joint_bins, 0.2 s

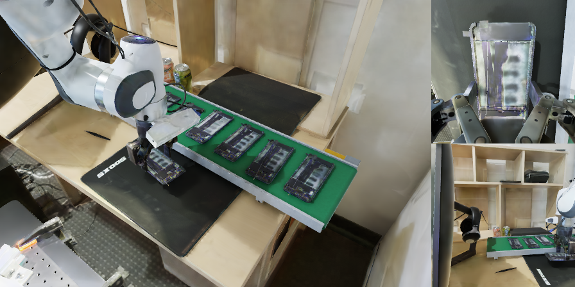R joints -28 18 26 -141 -16 153 -71, 468 9 59, -4 0 -100, 99 -14 -4, 76. Camera 102 -468 646, 60 44 -67, 59 -81 -1

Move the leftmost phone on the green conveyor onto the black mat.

130 138 118 127 112 138 127 103
